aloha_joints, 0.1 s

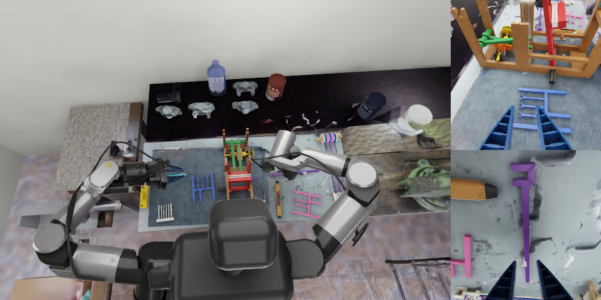R joints -93 -72 89 -111 96 -89 61, 358 -302 61, 1 -34 -94, 100 3 0, 23. L joints -44 98 -52 -107 -18 -50 4, 344 178 151, 15 -85 -50, -98 -18 0, 24. Camera 21 -1 1133, 39 -1 -92, -6 -100 -2
[-0.766, 1.704, -0.914, -1.875, -0.320, -0.878, 0.074, 0.24, -1.631, -1.254, 1.552, -1.929, 1.672, -1.559, 1.058, 0.23]

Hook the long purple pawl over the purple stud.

[-0.764, 1.704, -0.912, -1.875, -0.321, -0.878, 0.073, 0.23, -1.618, -1.250, 1.561, -1.926, 1.687, -1.544, 1.057, 0.22]
